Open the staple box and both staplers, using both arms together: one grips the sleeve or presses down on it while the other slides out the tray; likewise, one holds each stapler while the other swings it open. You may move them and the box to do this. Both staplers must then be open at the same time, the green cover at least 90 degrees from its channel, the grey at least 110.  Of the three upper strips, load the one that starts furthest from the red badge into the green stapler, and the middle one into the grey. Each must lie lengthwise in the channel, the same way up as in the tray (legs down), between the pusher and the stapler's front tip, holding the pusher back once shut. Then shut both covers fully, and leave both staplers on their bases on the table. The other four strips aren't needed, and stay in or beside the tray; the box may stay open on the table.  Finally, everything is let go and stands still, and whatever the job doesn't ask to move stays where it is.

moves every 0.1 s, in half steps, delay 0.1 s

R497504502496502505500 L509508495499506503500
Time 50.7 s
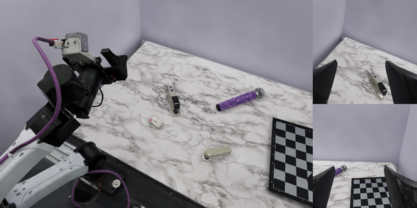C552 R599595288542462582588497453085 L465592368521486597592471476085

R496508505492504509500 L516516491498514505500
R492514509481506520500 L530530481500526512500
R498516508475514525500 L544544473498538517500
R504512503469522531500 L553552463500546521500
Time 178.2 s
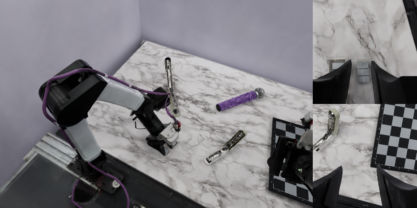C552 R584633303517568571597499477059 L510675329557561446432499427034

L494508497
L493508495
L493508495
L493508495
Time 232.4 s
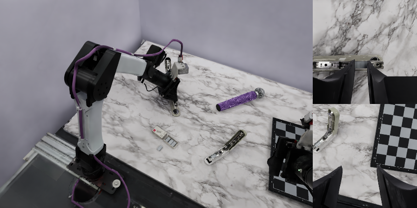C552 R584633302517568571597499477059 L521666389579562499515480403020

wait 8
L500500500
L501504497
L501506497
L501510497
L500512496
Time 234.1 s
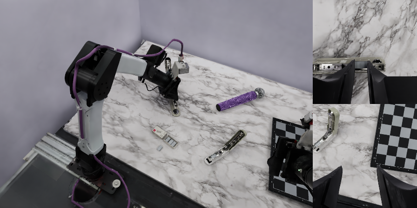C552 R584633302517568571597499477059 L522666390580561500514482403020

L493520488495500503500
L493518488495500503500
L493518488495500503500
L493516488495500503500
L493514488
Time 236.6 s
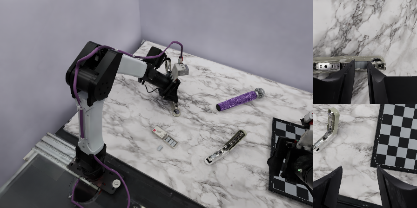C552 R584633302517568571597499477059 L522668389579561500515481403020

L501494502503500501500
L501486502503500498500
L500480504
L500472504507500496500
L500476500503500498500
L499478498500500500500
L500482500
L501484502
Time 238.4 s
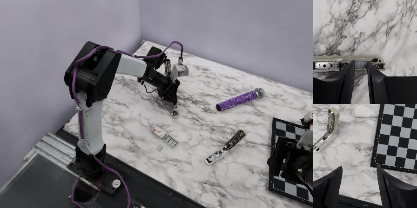C552 R584633302517568571597499477059 L521668386578563498515478404020

L506486510507500496500
L506488510505500497500
L506488510505500497500
L501488511505500497500
L497490511505500497500
L499490510
L499490510
L501490506
L500490509505502497500
L502490508
L500490509505502497500
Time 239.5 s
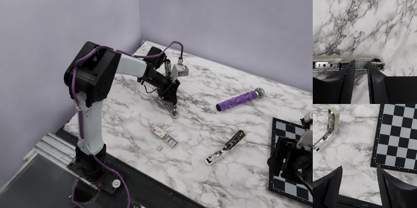C552 R584633302517568571597499477059 L521668386578563498515478404020

L502490508505502497500
L502490508
L502492508
L502492508
L503494505
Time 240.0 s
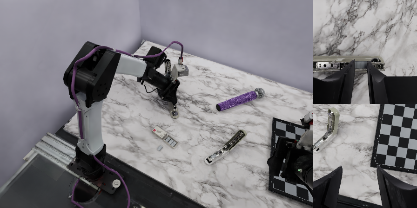C552 R584633302517568571597499477059 L521667386578563498514479403020

L503494505
L503494505
L503494505
L503494505
L504496503
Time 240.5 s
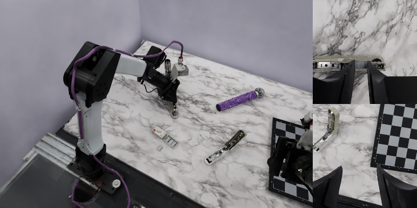C552 R584633302517568571597499477059 L521667387578563498514480403020

hold
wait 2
L498500501
L494500501
L493502499
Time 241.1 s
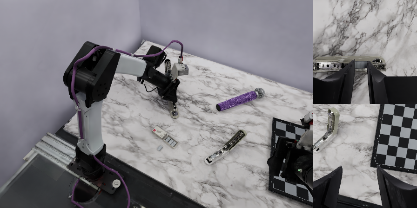C552 R584633302517568571597499477059 L521666387578562499514480403020

L495502498
L498502497
L499502494
L499502494
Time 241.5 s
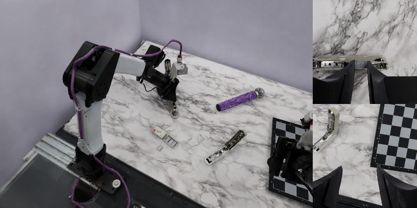C552 R584633302517568571597499477059 L520666388578562499515480403020

L499504494
L499504494
L500504496
L498504497
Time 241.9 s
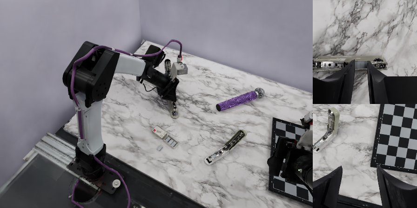C552 R584633302517568571597499477059 L520666388579562499514481403020

L498504497
L498504497
L498504497
L498504497
L498506497
L497510499
L497512499
L496514500
L497516502
L495520503
L497520502
L497520502
L497520499
L497520499
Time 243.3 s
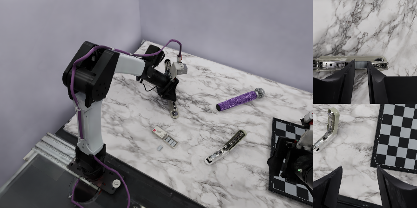C552 R584633302517568571597499477059 L520666388579561499514481403020

L497520499
L497520499
L496520497
L496520497
L497520495
L498514497
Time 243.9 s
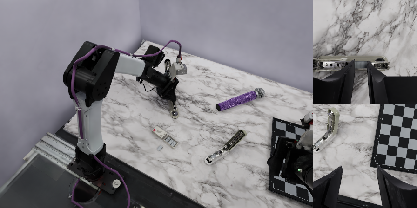C552 R584633302517568571597499477059 L520667389579561499514481403020

L498508497
L498508497
L498506497
L496504497
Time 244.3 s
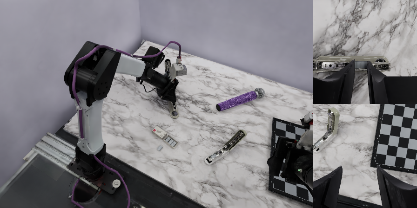C552 R584633302517568571597499477059 L520668388579561499513480403020

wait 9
L496502497
L495502498
L495502498
L492500498
L493500499
L493500499
L495500498
L495500498
L495500498
L495500498
L495500498
L495500498
L496500500
hold
hold
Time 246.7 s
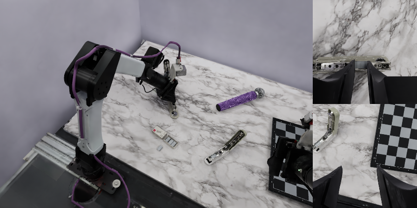C552 R584633302517568571597499477059 L519668388579561498513480403020

hold
L498492501502500499500
L499484503
L500478504505500497500
L504472507507500496500
L506474510505500497500
L506478515503502496500
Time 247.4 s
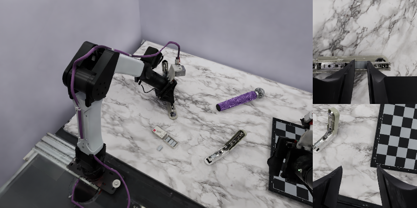C552 R584633302517568571597499477059 L518668387577563498515479403020

L509480516
L511482519504502495500
L513482518505502493500
L515482519506502494500
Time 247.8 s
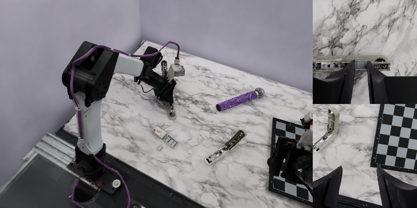C552 R584633302517568571597499477059 L517668387577564497515478403020

L515482519505502493500
L515482519506502494500
L515482519506502494500
L515482519505502493500
L515482519505502493500
L517484518505502493500
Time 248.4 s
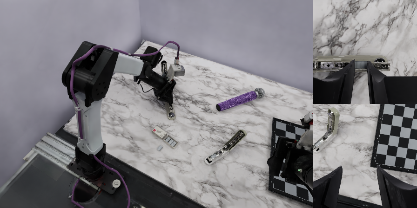C552 R584633302517568571597499477059 L517668388577564497515478404020

L518486515505502493500
L514490508505504493500
L511494503503504494500
L510494501504504495500
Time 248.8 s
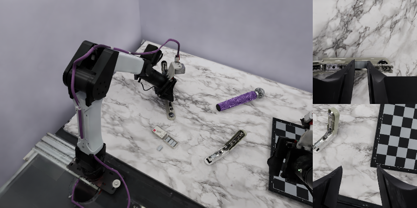C552 R584633302517568571597499477059 L517667389577563498515479403020

L510494501
L507494501
L506494499
L503496498
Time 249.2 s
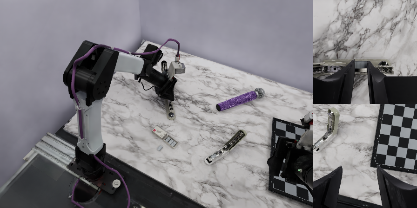C552 R584633302517568571597499477059 L518666389578562498514480403020

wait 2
L497498499500496500500
L495498498500492500500
L492500498498490501500
L487502493498488501500
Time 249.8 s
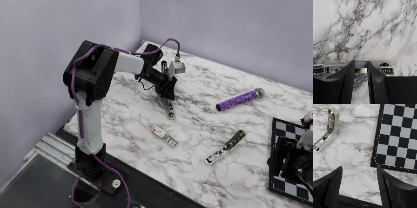C552 R584633302517568571597499477059 L519666391579561500514482403020

L482504489495486503500
L479506487495484503500
L482498489497486504500
L485494494499488503500
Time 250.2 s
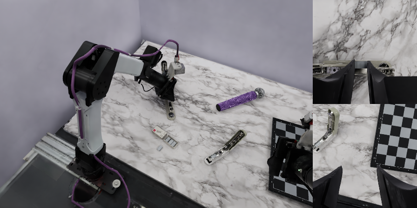C552 R584633302517568571597499477059 L518667389579561500516479403020

L486494496500490504500
L486496496500490504500
L485498494498490505500
L488498495500492504500
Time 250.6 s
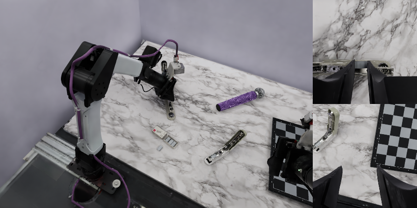C552 R584633302517568571597499477059 L518667389579561502518480404020

L492498498499494503500
L495502498
L497506499
L499504498
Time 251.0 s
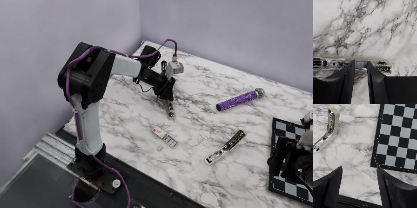C552 R584633302517568571597499477059 L517666389578562504521480404020

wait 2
L498504501
L497504502
L495504503
L495504503
L495504503
L495504503
L494504501
L496504500
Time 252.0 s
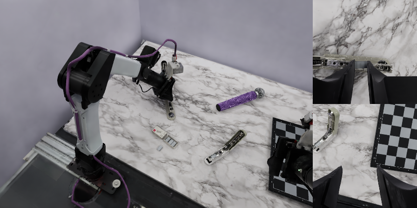C552 R584633302517568571597499477059 L516666389578562505522480405020

L497504499
L501504497
L500504496
L500504496
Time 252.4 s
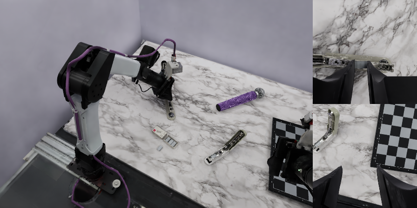C552 R584633302517568571597499477059 L516666390578562505522481404020

L502502495
L500504496
L501504497
L501504497
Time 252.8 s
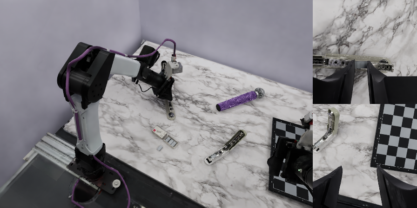C552 R584633302517568571597499477059 L516666390579562505521481404020

L499504498
L499504498
L499506498498504501500
L501508497498506501500
L499510498500508500500
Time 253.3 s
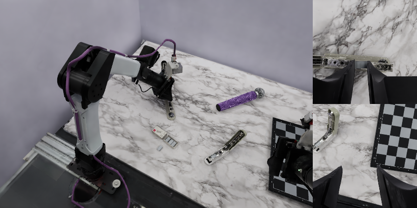C552 R584633302517568571597499477059 L515667389578562503520479404020

L501506502502508499500
L502500503503508498500
L502502503503508501500
L502502503
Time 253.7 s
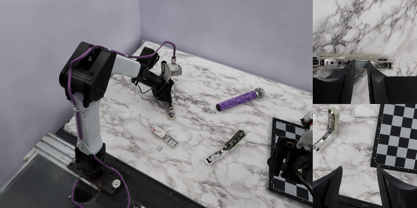C552 R584633302517568571597499477059 L515668388579561500516479403020

L503502505
L503500505
L503500505
L503500505
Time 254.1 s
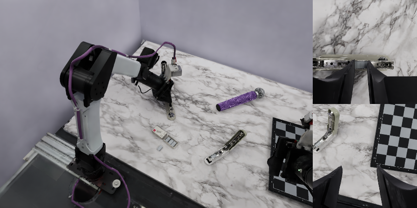C552 R584633302517568571597499477059 L515668388579561499514480403020

L503500505
L503500505
L500500504
L500500504
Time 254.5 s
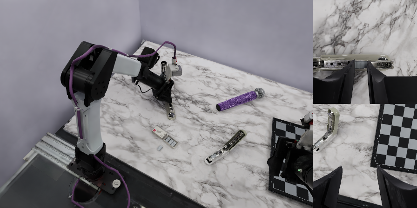C552 R584633302517568571597499477059 L515668388579562498514479403020

L500500504
L500500504
L500500504
L500500504
L500500504
L500502504
hold
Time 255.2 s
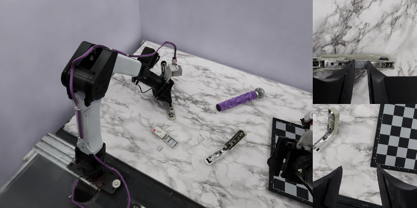C552 R584633302517568571597499477059 L515669388578562498515479403020

hold
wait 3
L501498502501500497514
L501498502501500497505
hold
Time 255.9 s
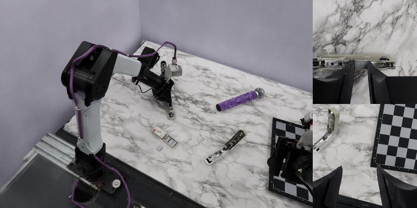C552 R584633302517568571597499477059 L515669389578562499515480403031

L503498498499500498495
L503498496
L503498496
hold
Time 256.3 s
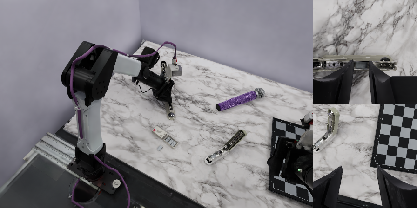C552 R584633302517568571597499477059 L515669389578562499515480403025

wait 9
R486506512502498499500 L500486500503502498500
R472514527504496500500 L501476502507502496500
R454526544509494500500 L501466502509500495500
R446534558512494500500 L502458503510500494500
R448538559513496499500 L503452505512500493500
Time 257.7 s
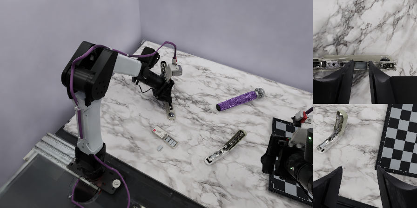C552 R578636306513567573599499483059 L515668389578562500515480403025

R448532566516498500500 L500450509510496494500
R448528571519500501500 L500454512508490498500
R443520574523500501500 L498458513505484502500
R460514559519502501500 L498464513505486502500
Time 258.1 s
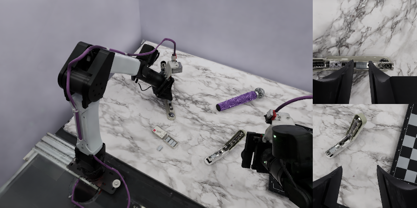C552 R569643315509565576599499488059 L516664390579561502517481403025

R459516558519502501500 L494464522505478504500
R458516560520500503500 L491464526502472508500
R445524565522498502500 L492462530501466511500
R455524551517498502500 L493462529505472509500
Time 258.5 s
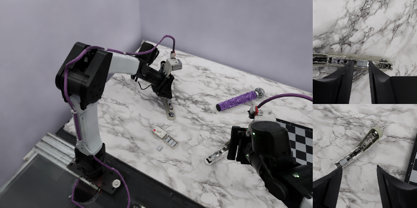C552 R560648324507560580600499492059 L514663391576564509529479407025

R454520553517498502500 L494458531505472509500
R453514559520498503500 L494456533503468510500
R442518567522496502500 L491452537501464511500
R453514554517498502500 L493456529503470510500
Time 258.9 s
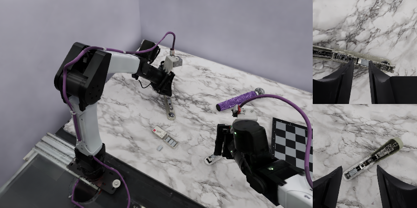C552 R554653330504557582600499496059 L514662394572567516539479411025

R452506557520498503500 L491454528503470510530
R450496565523498503500 L488456527501468511530
R438500577525496504500 L488454532502464512522
R445492565523496503500 L489456529503470510500
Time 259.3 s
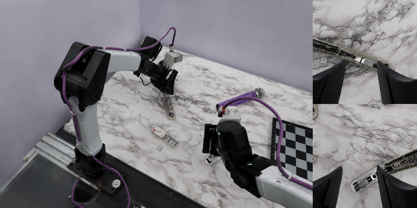C552 R545661337501555584600499499059 L513659397566571524553478418055

R444486568525494504500 L488456527503468510500
R443480574527494503500 L485458527501466511500
R433486584530492504500 L484454529501464513500
R444490568524494502500 L490456526502470512500
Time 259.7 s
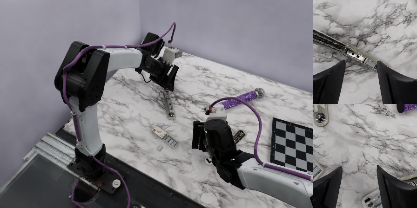C552 R539663344498550587600500503059 L513657400560574529563479425055

R444492564522494502500 L488460527502470512500
R442488567524494502500 L484468525499466514500
R428490580527492503500 L480472525497462515500
R441490563522494502500 L483476523498468513500
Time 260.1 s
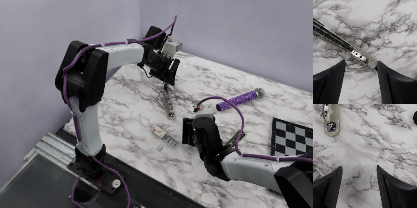C552 R529668353494544589600499507059 L512651403552577537574481435055

R444496559522494502500 L481482524496466514500
R441492563522494502500 L478488526492462518500
R442488567523494503500 L481488527492462518500
R446494558520494503500 L478482531491456521500
